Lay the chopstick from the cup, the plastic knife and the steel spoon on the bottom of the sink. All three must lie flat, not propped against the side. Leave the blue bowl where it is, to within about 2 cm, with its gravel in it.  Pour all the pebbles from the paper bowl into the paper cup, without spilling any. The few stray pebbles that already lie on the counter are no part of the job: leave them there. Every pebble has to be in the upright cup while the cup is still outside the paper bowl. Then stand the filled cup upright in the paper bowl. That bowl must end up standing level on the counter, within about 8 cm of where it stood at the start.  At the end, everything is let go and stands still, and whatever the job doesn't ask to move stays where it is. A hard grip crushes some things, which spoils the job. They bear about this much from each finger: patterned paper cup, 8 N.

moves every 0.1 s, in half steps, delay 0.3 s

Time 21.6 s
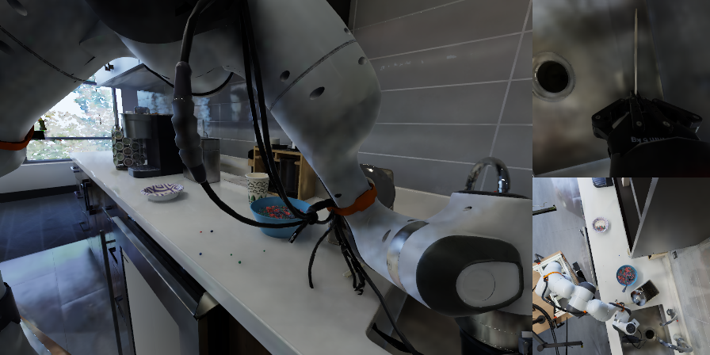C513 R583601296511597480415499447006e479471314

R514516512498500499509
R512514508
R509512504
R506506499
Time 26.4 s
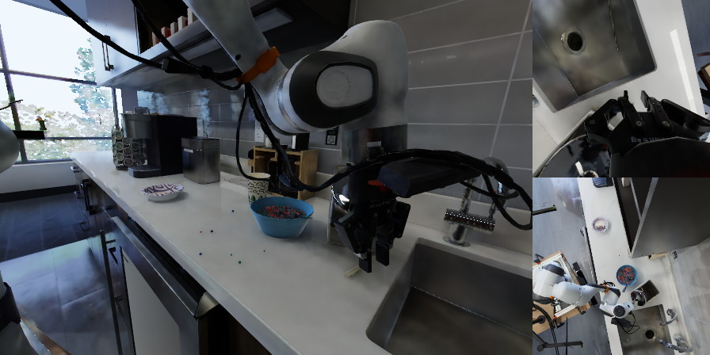C513 R546550332514599499407513465035e435430311

R459462554513510499500
R454458566513510499500
R464462558511508498500
R465464561511510498500
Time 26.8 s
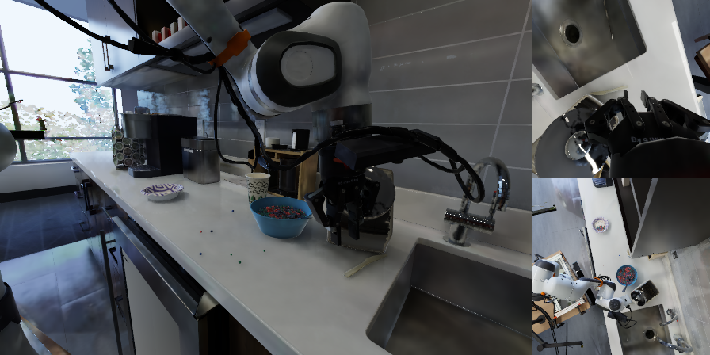C513 R537544339515599503406515469035e426426310

R467468560513510499500
R469470561513510499500
R474472557512508501500
R481476547510508499500
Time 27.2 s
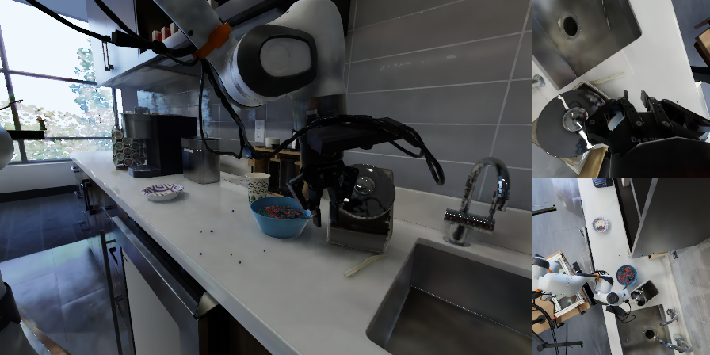C513 R531540348516599505405517473035e420425309

R488480540510506499500
R491484535510506499500
R496486531507506500500
R499488531507506500500
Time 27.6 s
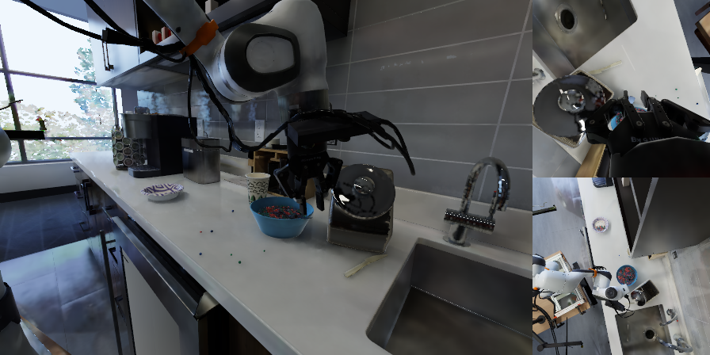C513 R526538355517598508405518475035e416424308

R502488530507504500500
R502488530508504498500
R503486528508504498500
R505486525508504498500
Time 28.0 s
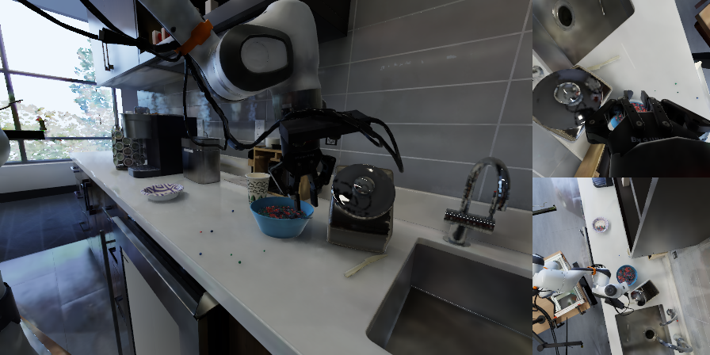C513 R524537358517598509404518477035e415424308

R507488522508504498500
R511488517508504498500
R510490514506504499500
R512490515506504499500
